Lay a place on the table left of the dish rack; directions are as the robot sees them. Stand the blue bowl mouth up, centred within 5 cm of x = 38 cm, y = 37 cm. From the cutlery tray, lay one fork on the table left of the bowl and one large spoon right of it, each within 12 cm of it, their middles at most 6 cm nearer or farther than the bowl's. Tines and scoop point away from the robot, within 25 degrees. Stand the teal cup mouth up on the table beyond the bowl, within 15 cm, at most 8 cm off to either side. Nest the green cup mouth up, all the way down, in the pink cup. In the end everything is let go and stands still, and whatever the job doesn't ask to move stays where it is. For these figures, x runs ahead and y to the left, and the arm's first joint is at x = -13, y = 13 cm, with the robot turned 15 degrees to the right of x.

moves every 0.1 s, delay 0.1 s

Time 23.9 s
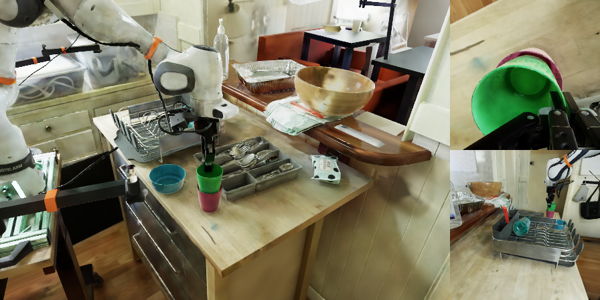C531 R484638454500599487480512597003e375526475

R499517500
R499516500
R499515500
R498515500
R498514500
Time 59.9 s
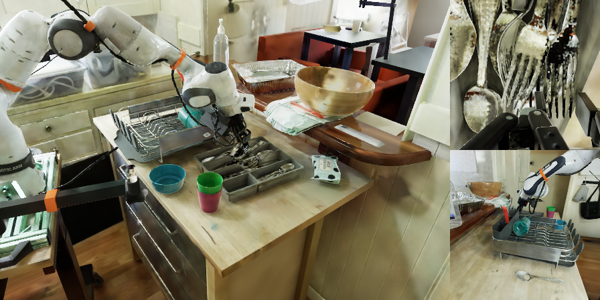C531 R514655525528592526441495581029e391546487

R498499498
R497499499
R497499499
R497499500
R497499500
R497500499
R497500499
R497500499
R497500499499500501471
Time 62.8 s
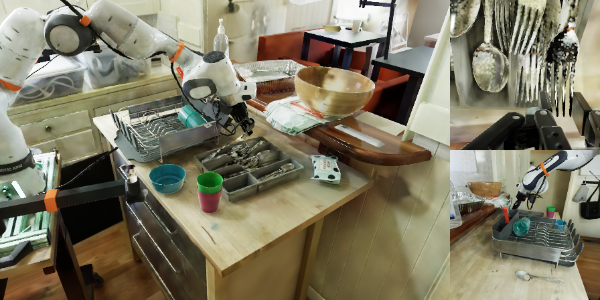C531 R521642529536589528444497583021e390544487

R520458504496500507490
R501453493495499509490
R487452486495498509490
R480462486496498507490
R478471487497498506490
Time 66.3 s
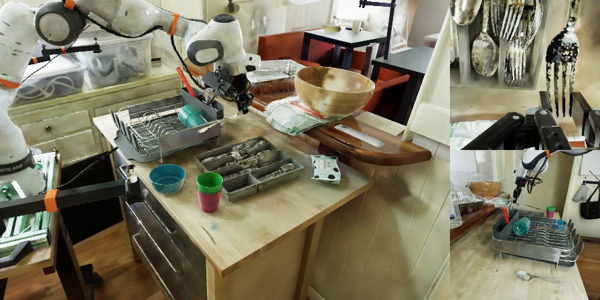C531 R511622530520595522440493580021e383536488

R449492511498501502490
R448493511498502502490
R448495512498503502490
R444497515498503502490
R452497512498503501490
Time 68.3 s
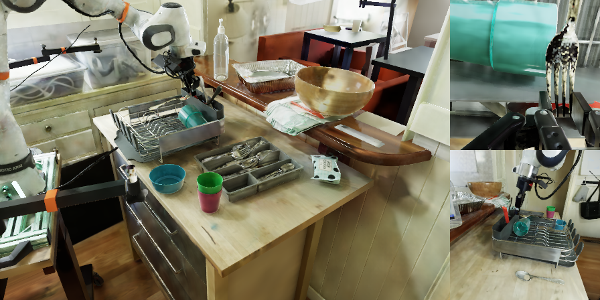C531 R461621567513597520437492577021e358518493

R464499516499504500490
R463499517499504500490
R462499517499504500490
R459500520499504499490
R465499515499504499490
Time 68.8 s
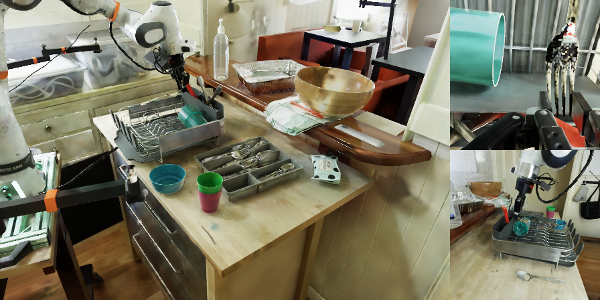C531 R449622578512597520437492577021e355517495

R464499516500504499490
R463499517500504500490
R460500520499504500490
R466499515499504500490
R465499516499503500490
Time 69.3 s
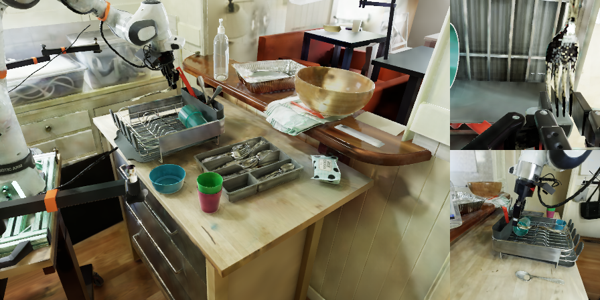C531 R438622589511597520437492577021e352517497

R465499517499503500490
R462500519499504500490
R467500514499504500490
R466501516499504500490
R466502517499504500490
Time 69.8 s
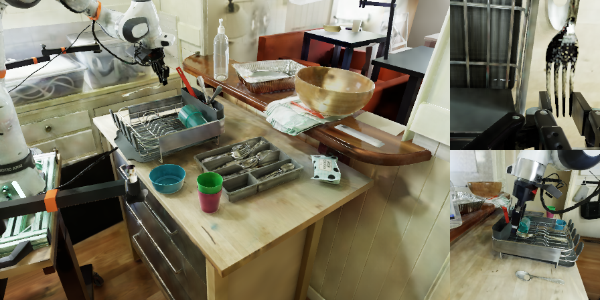C531 R426622599511597520437491577021e350517499

R463502521499504500490
R469502516499503500490
R469504518499503500490
R470505520499504500490
R467506525499504501490
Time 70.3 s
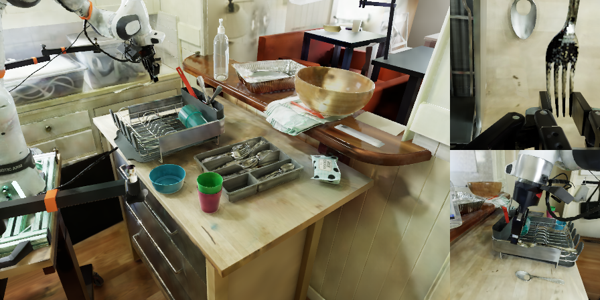C531 R415622607511598519437492577021e348517501

R473505521499504501490
R475509524499503500490
R476514524499503500490
R473519528499503500490
R478516523500504501490
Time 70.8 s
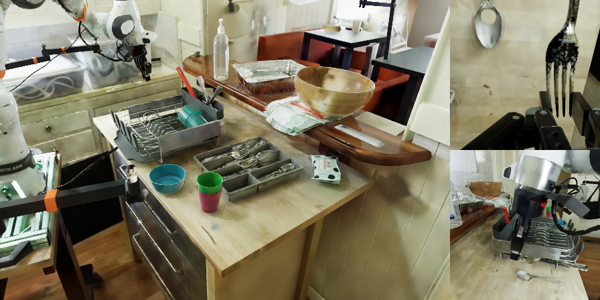C531 R404625617510598519436492577021e348519505

R482523523500504501490
R485529522500504500490
R486536523500503500490
R488531519500503500490
R492535516500503500490
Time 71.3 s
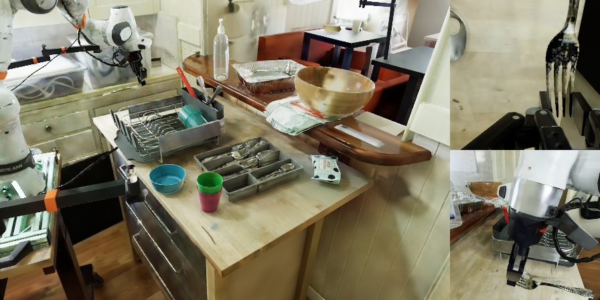C531 R396635625509598519436491577021e350523512

R496538513500504499490
R498543512500504499490
R499536509499504499490
R500536508499503499490
R501533507500503499490
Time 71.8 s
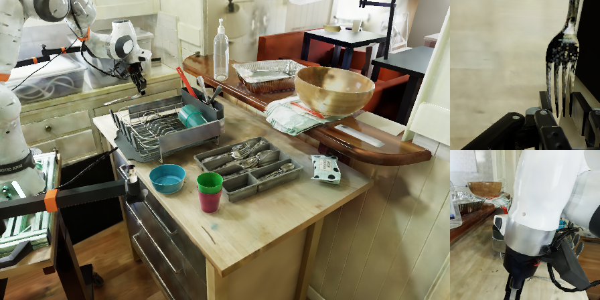C531 R394649629508598518437491577021e354530519

R502530506500503499490
R502524504500504498490
R502520503500504498490
R501517502500504498490
R501515501499503498490
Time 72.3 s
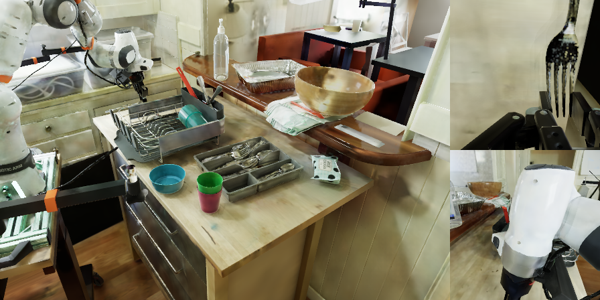C531 R394658631508598519437490577021e356535524

R501512500499503498490
R502510500500503499490
R502510500500503499490
R502510499500503499490
R501511498500503498490
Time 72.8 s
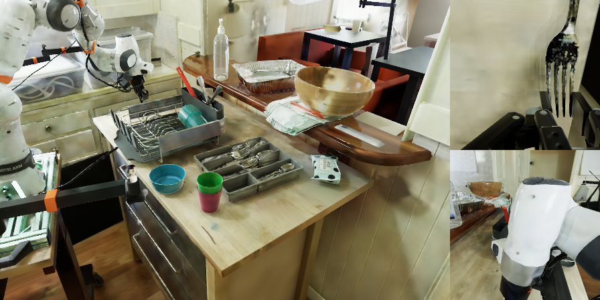C531 R394662632508598519437491577021e357537526

R501510498500503498490
R501507498499503498490
R501504498499503499490
R501502498499503498490
R501502497499503499490
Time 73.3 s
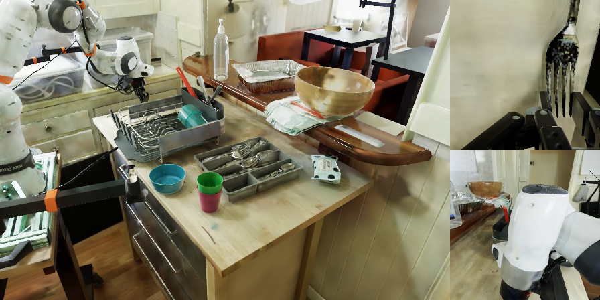C531 R395664632508598519437490577021e357538527

R500502497499503499490
R500502497499503499490
R500502497499503499490
R499501498
R499501497
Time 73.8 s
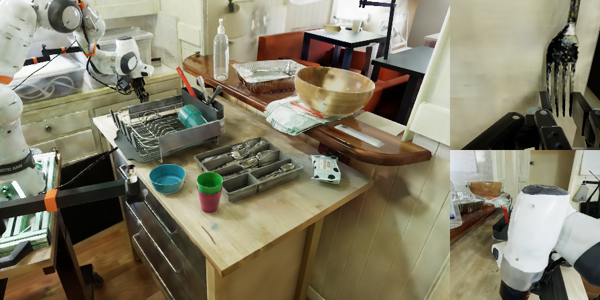C531 R395665632509598518439491578021e356538527

R499501497
R499501497
R499501497
R499501497
R499501497500500500514
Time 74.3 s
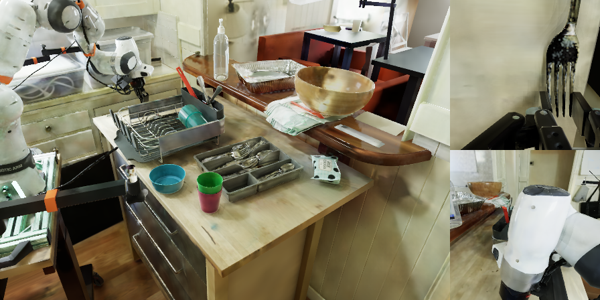C531 R395665632510598518439491579021e356538527

R499501497500500500510
R499501497500500500510
hold
R500498501
R501496502
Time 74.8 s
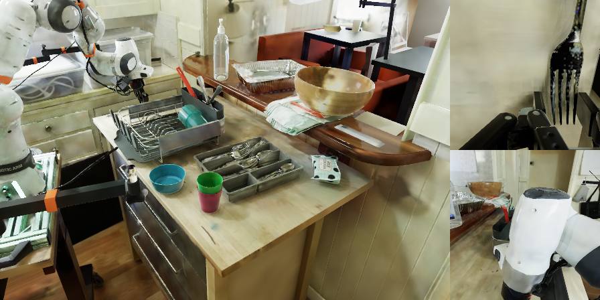C531 R395666631510598517439492579031e356538527

R501496502
R500497501
R500497501
R500498500
R500498500
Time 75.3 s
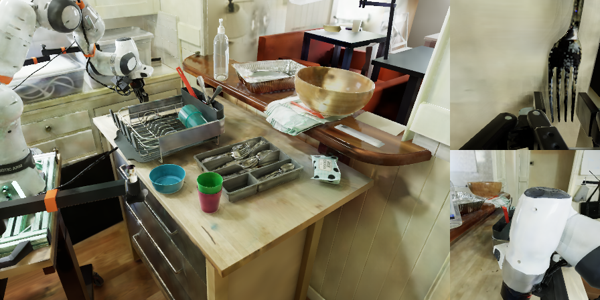C531 R395665631510598518439491579031e356538527

hold
hold
hold
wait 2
R499487498
R499473497
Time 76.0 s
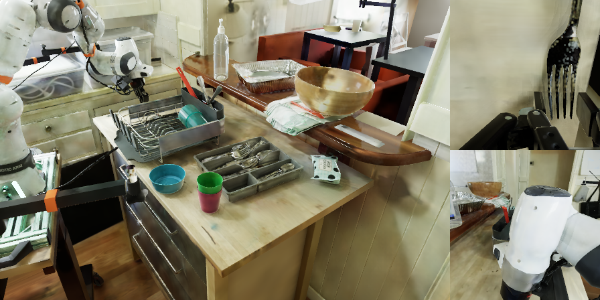C531 R395665632510598519439491579031e355536526

R495453490
R491438482
R487430469498498501500
R486428459497497502500
R489434446497494502500
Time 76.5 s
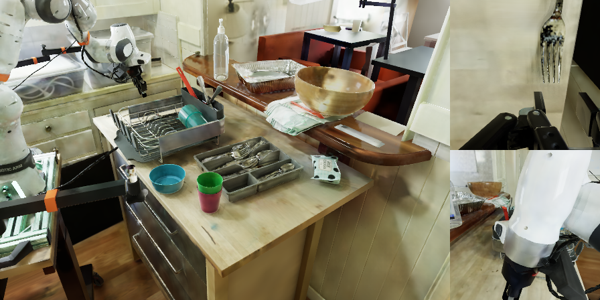C531 R394644628513597519439492579031e350528517

R492441437497491501500
R496457435496489501500
R498470437496488500500
R498480442496487500500
R497488458498489501500
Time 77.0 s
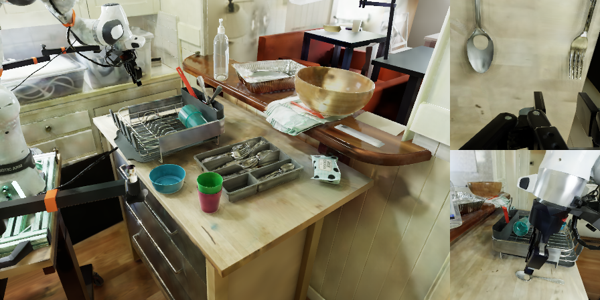C531 R396627608513598517432496573031e342515500

R499492460498489501500
R501494459498488501500
R505495455498487500500
R504495464498489500500
R505495463499488500500
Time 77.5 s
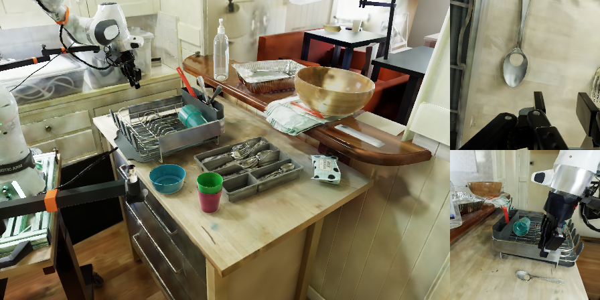C531 R398626593512598515425499566031e336511491

R506495461499487499500
R508496457499486499500
R507495466499489499500
R508495465500488499500
R508495464500487499500
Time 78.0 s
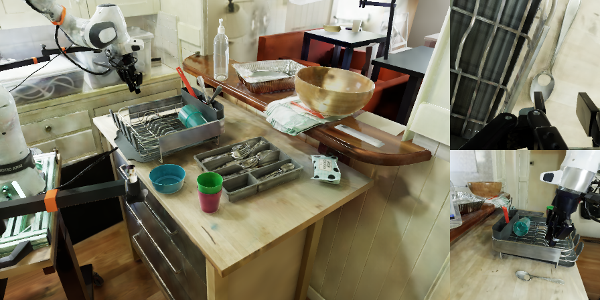C531 R401626578512598513418503557031e331509484

R510495459500486499500
R509495468500489499500
R509494467500489498500
R509494465500487498500
R510495460500486498500
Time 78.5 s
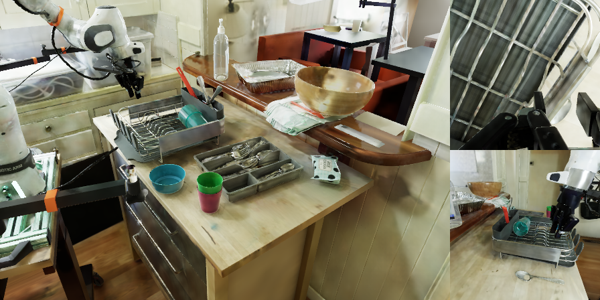C531 R405626564512599511411506546031e327508477

R509495468501488498500
R510494467501488498500
R510494465500487498500
R513494460500486497500
R511494468500489498500
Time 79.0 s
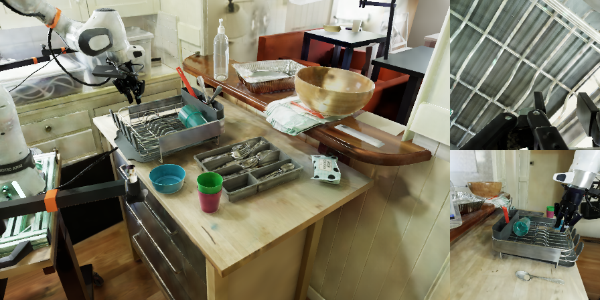C531 R408626549512599511406508535031e322508471

R512493466500488497500
R513493464500487497500
R515493458499486496500
R513493466499488497500
R513493464499488496500
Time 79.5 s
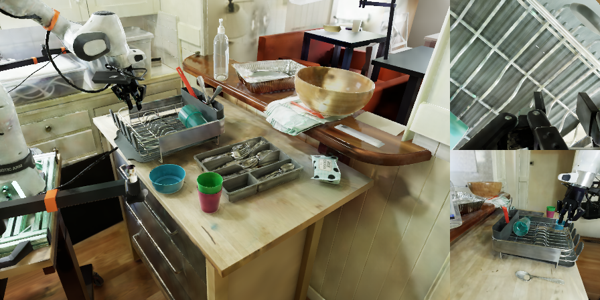C531 R412626535513599511403510524031e319509466

R513493463498487496500
R515493457498486496500
R514493465499488497500
R514493463499488497500
R514492461498487497500
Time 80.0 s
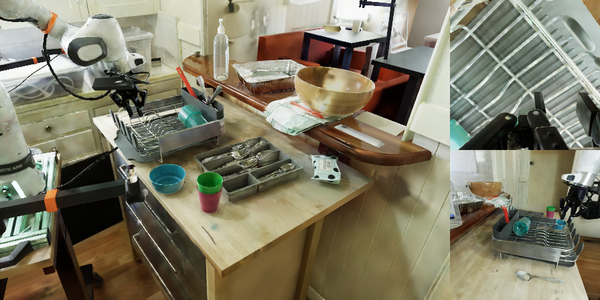C531 R416626522514598511402512512031e315510461

R516493455497486496500
R513492463498488497500
R513493462498488497500
R514494460498487497500
R515494454497486497500
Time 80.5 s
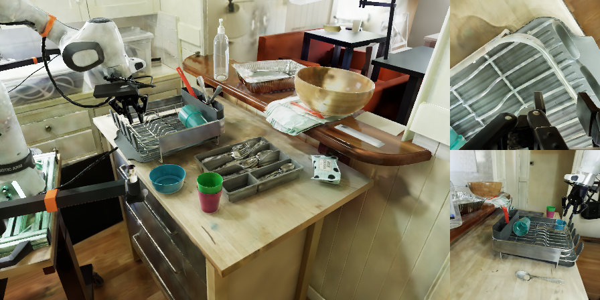C531 R420627508515598511401515500031e313510457

R514494462498488497500
R514496461498488497500
R514497459497486497500
R516499454497485496500
R515498462498488496500
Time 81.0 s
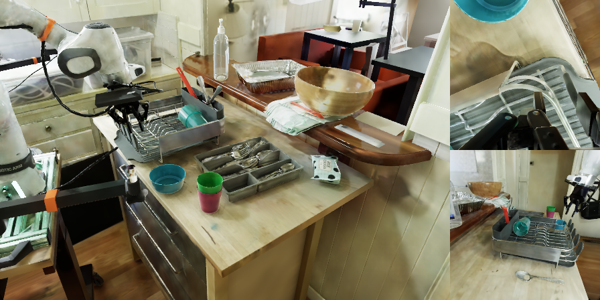C531 R423628494516598510402517486031e312511455

R516500461498488496500
R518502459498487495500
R521505454497485495500
R519504461497488495500
R519506462497488496500
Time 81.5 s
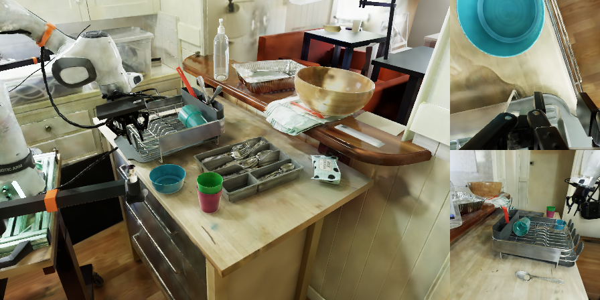C531 R426631480517598511405519474031e313512452

R520506464496489496500
R520506465496489496500
R521504467496490496500
R520502471496492496500
R520500475496493496500
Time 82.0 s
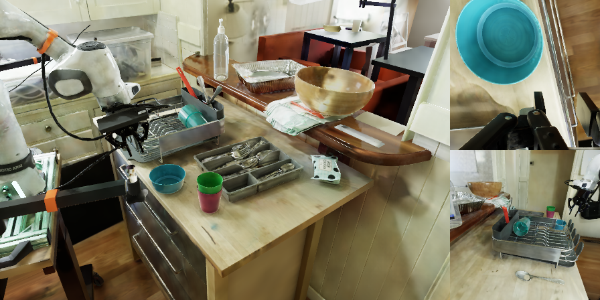C531 R427635471518598512409521465031e316511452

R520498478496493497500
R520497480497494497500
R520497481497494497500
R520497481497494497500
R519497481497494497500
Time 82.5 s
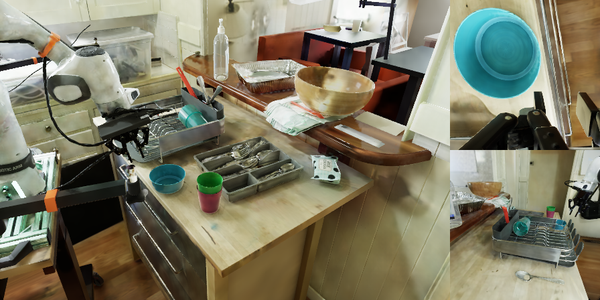C531 R428637467518598511411521460031e318511452

R519496483497495497500
R518495486497496497500
R517494488498497498500
R517493490498497498500
R517492490498497498500
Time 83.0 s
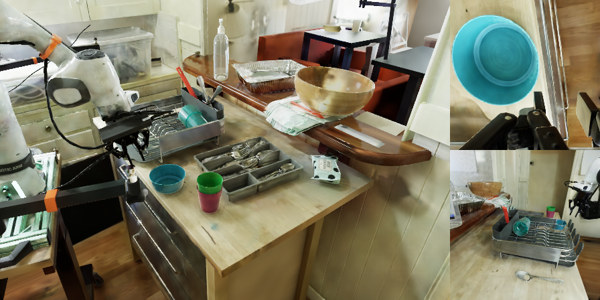C531 R429638465518598511412521458031e319511452

R517492490498498498500
R514494491
R509497495
R504499498
hold
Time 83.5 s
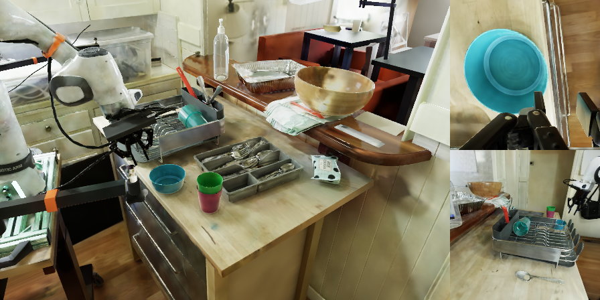C531 R433636463520597509413522456031e321511453

hold
R498500501
R498500501
R498500501
R498499501
R498499501
R498500501
R498500501
R498500501
R501511503
R503523505
R506536507
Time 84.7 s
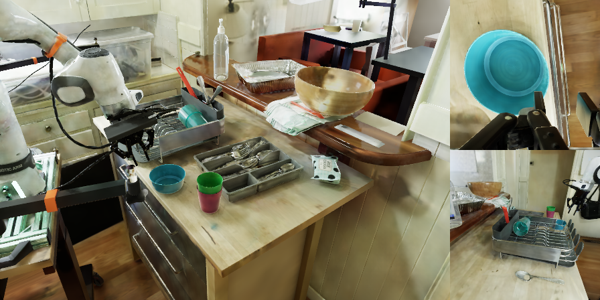C531 R433637463520597511413523457031e324511454

R508545506
R509546503
R510543499496499500500
R511536496495499500500
R512530493494499499500
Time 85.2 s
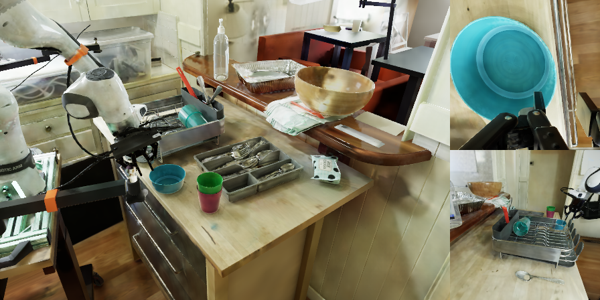C531 R434652468519597515412524458031e338511463

R514524491493499499500
R516520490493499499500
R515514489493498499500
R512509491494498500500
R509504493496498500500
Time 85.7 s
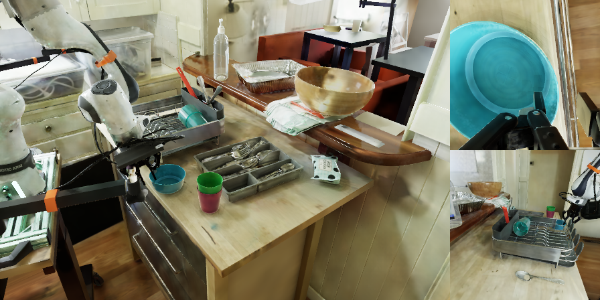C531 R436659468521597512413524457031e348512478

R507501495
R506499496500499500470
R506499497500500500470
R505499498500500500473
R503500499500500500483
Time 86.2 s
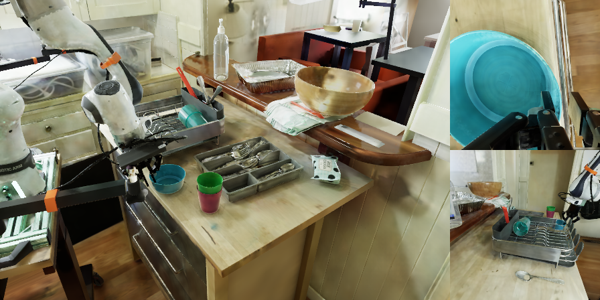C531 R437659466521597510413523456008e350513481

R501501500500500500493
R499502500
R498502500
R498502500
R498502500
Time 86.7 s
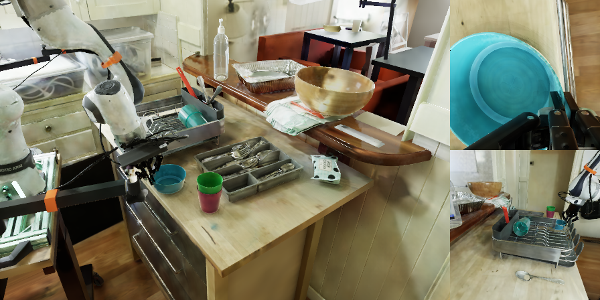C531 R438659466521597511413524456003e350513480

R498502500
R498502500
R498502500
R498491500
R498480500
R497466501
R496455506503502499498e443489416
R497445512506502497498e433491414
R499436512508502495498e426494421
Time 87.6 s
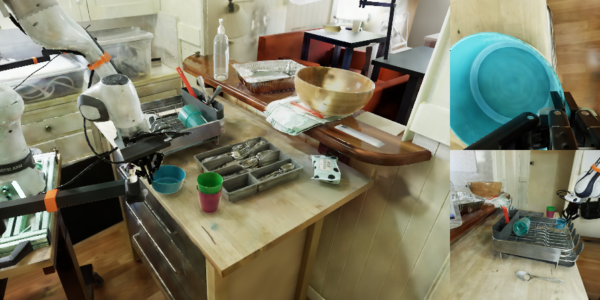C531 R437654464514599503413514452003e344511472

R502435511508503493498
R502440511508503493498
R501458511506502495498
R501473510504501496498
R501484508503501497498
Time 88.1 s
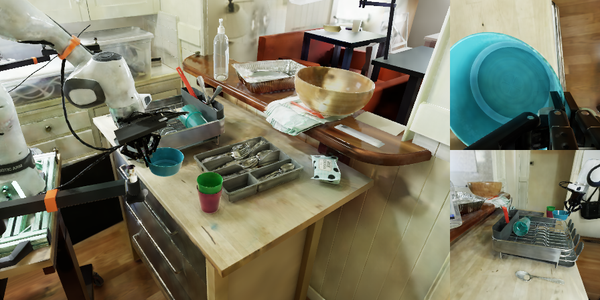C531 R437638465518598509413520455003e330510457

R501489507502501497498
R501491506501501497498
R501491506501501497498
R501491506502501497498
R500493504502501498498
